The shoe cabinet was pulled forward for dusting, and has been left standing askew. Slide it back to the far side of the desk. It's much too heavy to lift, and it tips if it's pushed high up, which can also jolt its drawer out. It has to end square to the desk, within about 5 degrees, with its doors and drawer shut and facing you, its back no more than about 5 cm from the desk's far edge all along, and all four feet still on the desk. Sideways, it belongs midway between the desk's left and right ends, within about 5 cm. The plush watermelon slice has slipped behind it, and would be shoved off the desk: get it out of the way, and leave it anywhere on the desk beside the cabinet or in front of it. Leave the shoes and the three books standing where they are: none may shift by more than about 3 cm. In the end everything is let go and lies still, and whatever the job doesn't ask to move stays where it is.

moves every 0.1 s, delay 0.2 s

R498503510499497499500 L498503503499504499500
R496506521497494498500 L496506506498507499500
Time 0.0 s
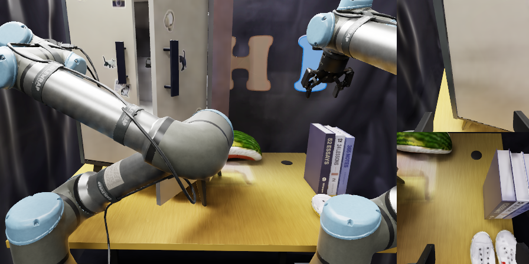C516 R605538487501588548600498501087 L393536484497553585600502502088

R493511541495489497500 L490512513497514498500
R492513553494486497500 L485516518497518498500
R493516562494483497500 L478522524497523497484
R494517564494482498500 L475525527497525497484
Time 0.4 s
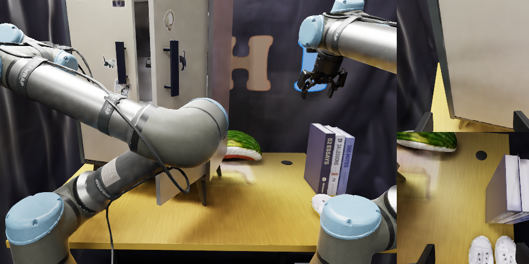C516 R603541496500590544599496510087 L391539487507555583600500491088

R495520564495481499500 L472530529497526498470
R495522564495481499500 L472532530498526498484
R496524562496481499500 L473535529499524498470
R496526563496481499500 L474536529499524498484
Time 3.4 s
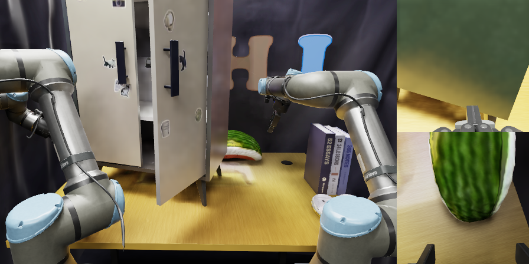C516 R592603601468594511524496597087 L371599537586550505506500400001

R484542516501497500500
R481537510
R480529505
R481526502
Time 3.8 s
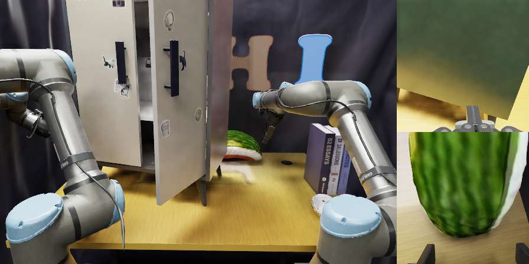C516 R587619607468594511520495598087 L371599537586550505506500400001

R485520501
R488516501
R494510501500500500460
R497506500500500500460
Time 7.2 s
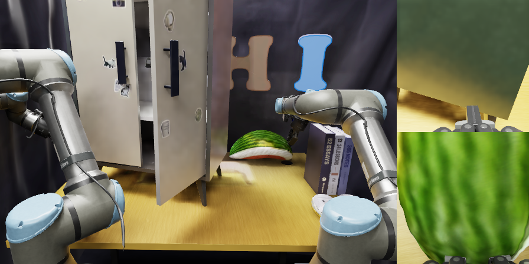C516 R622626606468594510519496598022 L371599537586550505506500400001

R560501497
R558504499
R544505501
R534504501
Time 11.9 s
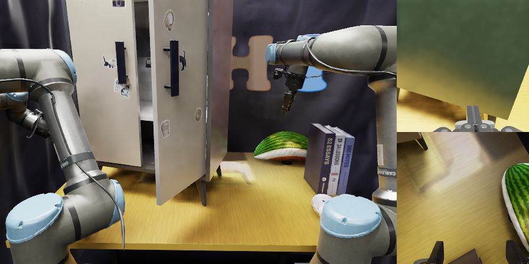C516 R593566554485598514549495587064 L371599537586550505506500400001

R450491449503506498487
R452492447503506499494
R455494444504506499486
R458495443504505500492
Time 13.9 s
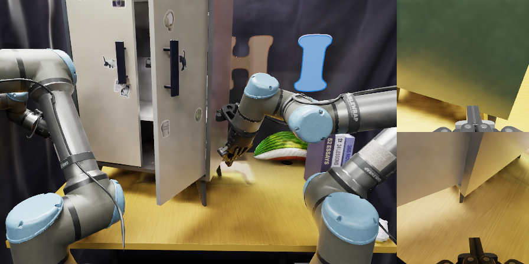C516 R524589461479585548583490554000 L371599537586550505506500400001

R451515489517511515500
R462510503516510514500
R471503515509506508500
R471502516504503504500
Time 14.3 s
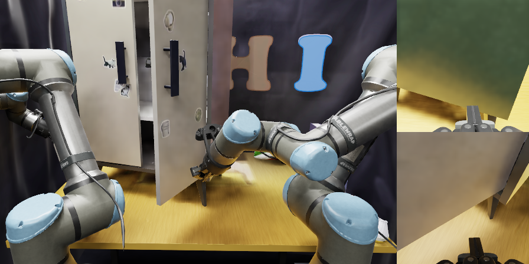C516 R504597453472569567591497541000 L371599537586550505506500400001

R474500519500505500500
R477501518501510500500
R481500520502515501500
R482500522503517501500
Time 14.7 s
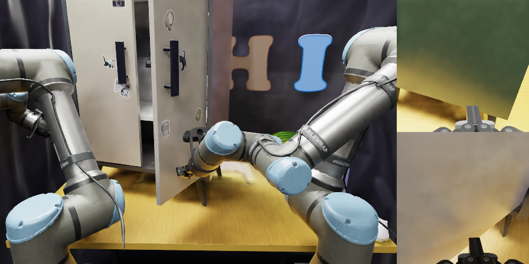C516 R494598459474564572594500534000 L371599537586550505506500400001

R484499525504519501500
R486499527504521500500
R490499529504522500500
R492500531503522500500
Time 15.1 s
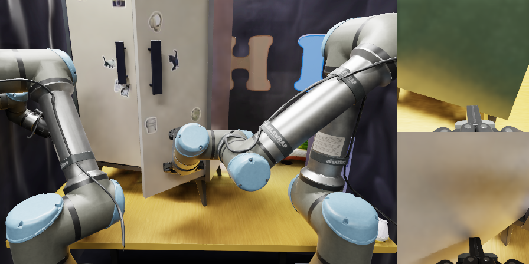C516 R487598467490561579599500513000 L371599537586550505506500400001

R496500530503522500500
R499500529503522500500
R502499525503520500500
R504499524503519500500
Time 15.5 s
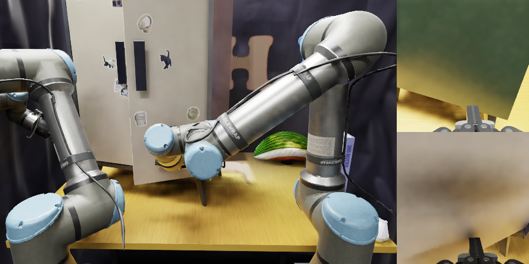C516 R485598478512557581599499485000 L371599537586550505506500400001

R506500519503516499500
R507500517503515499500
R506500511502510499500
R504500508501508500500
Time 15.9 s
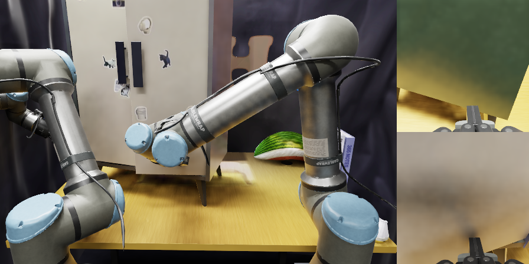C516 R486597486533554578592500461000 L371599537586550505506500400001

R502500503500503500500
hold
hold
hold
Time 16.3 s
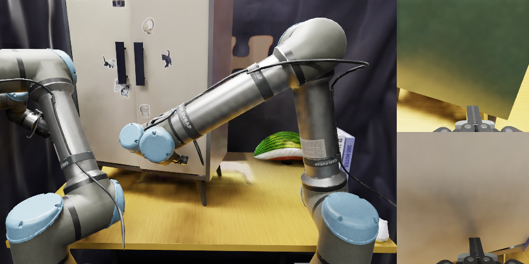C516 R487597488538553576590500455000 L371599537586550505506500400001

hold
hold
hold
hold
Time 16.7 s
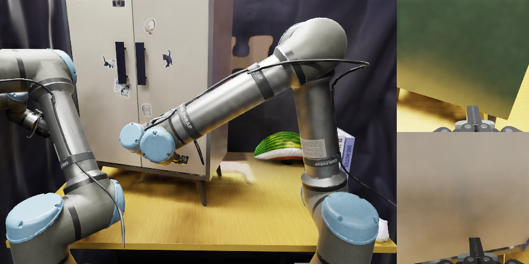C516 R487597488538553576590500456000 L371599537586550505506500400001

hold
R505502497
R510503494
R514504491
R510503492
R511503494500503500500
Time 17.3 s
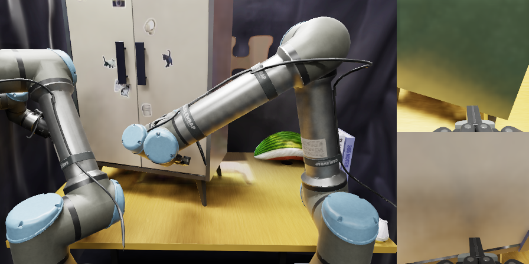C516 R490598487538553576590500456000 L371599537586550505506500400001

R513503495501506500500
R517504496501508499500
R516504496501508499500
R514504497501507499500
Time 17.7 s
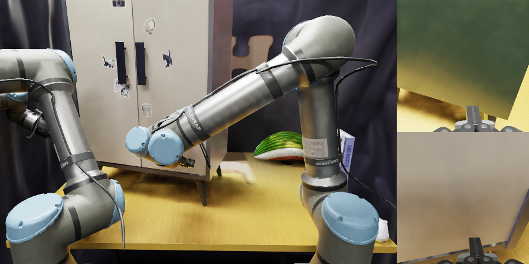C516 R494599485541552575588500452000 L371599537586550505506500400001

R514503497501508500500
R514503498501509499500
R511503499501508499500
R507502501501504499500
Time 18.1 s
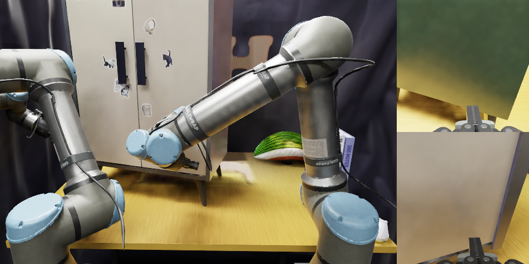C516 R500600484548551571583500444000 L371599537586550505506500400001

R504500503
R505498504
R506497504500499500500
R506497503
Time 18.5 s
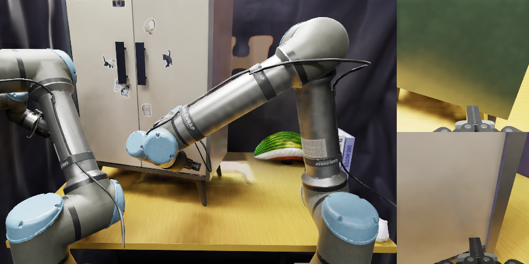C516 R502600484552550569580500440000 L371599537586550505506500400001

R506497503
R506497504500499500500
R507497504
R506497505
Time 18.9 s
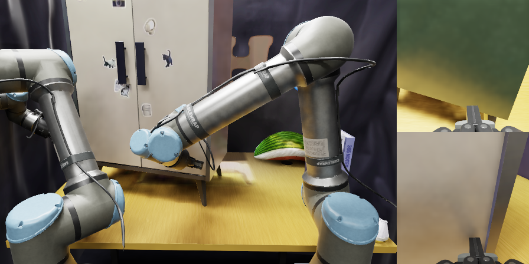C516 R504600485551550570581500441000 L371599537586550505506500400001

R506498506500499500500
R500500500
R500500500
R493501493
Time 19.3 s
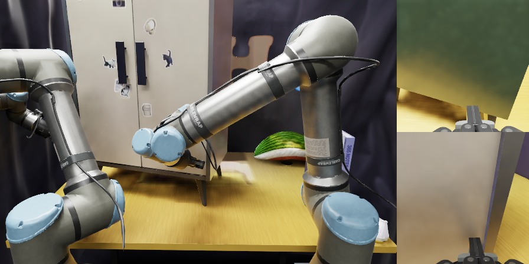C516 R505599486550550570582500442000 L371599537586550505506500400001

R495501495
R496500497
hold
hold
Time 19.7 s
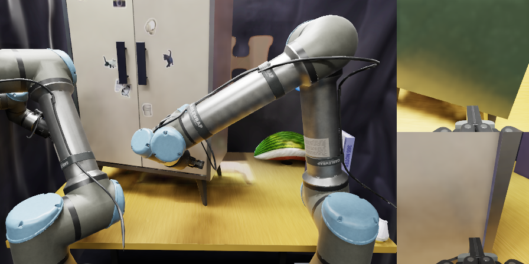C516 R504599484550550571582500442000 L371599537586550505506500400001

hold
R499502500500501500500
R498502501
R497503502
R498502502500501500500
R498502502
R498501502500502500500
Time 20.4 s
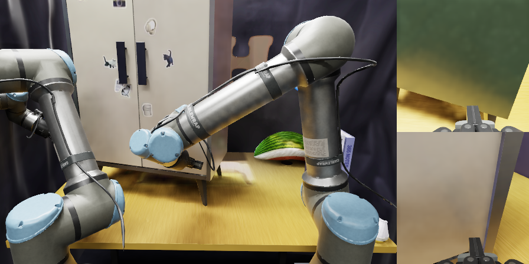C516 R503600484551550570581500442000 L371599537586550505506500400001

R499501502
R500500502
R502500501
R502499501
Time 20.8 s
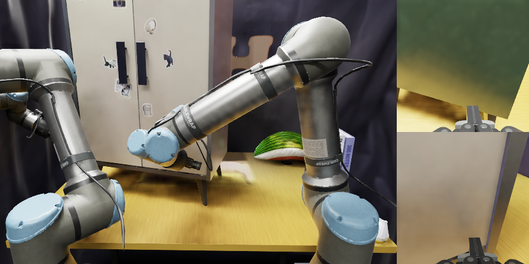C516 R502600485552550569580500440000 L371599537586550505506500400001

R503499501
R503498502500499500500
R503499502
R502498502
R503499502
R503498502
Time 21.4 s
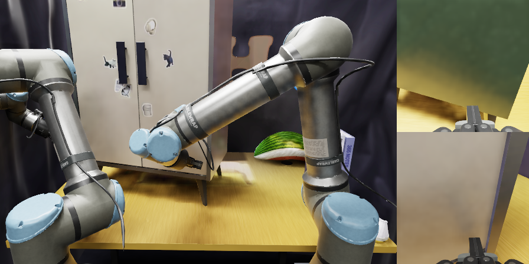C516 R503600486551550570581500441000 L371599537586550505506500400001

R502499501
hold
hold
hold
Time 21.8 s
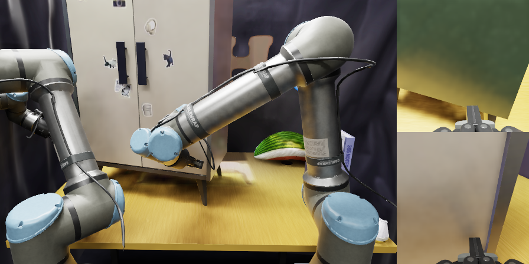C516 R504600486551550570581500441000 L371599537586550505506500400001

R502499501
R502499501
R502499501
R501500501500499500500
R502499501
R502499501
hold
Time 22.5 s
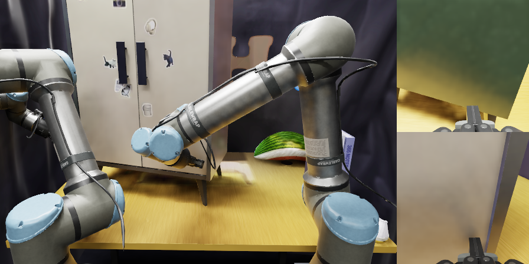C516 R505599486551550570581500441000 L371599537586550505506500400001

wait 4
R502499501
R502499501
R503499502
R500500500
